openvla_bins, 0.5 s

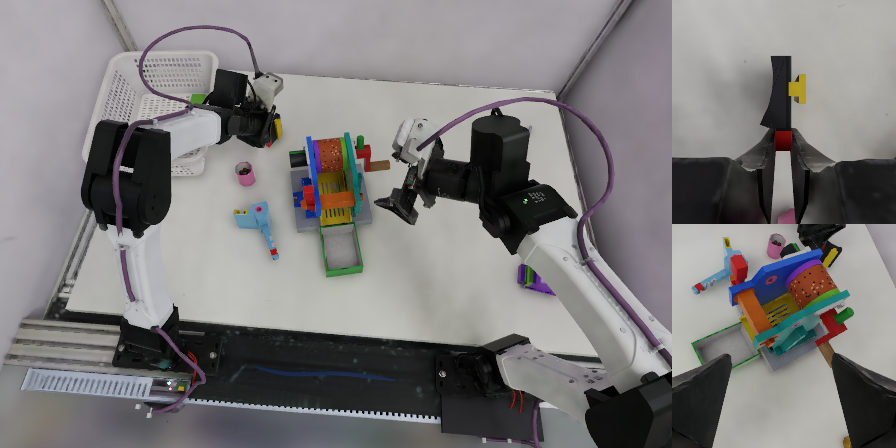R 89 -78 692, -83 -22 52, 37 -91 19, 85. L -169 -212 991, 35 -21 91, 85 47 -22, 10. Camera 829, 1 -46 -89

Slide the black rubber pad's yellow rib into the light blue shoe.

128 128 128 128 128 128 254 128 117 106 128 128 128 0
